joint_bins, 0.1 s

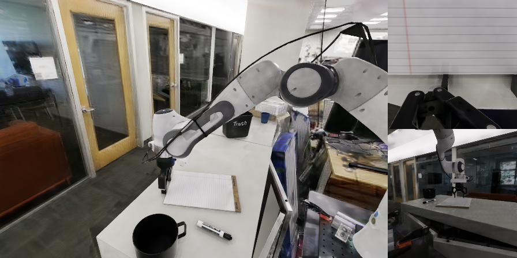R joints -6 58 19 -77 -20 132 -10, 721 110 3, -1 2 -100, -45 89 2, 80. Camera 275 600 565, 49 -77 -40, -84 -55 3

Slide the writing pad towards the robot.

127 125 128 122 128 131 128 229
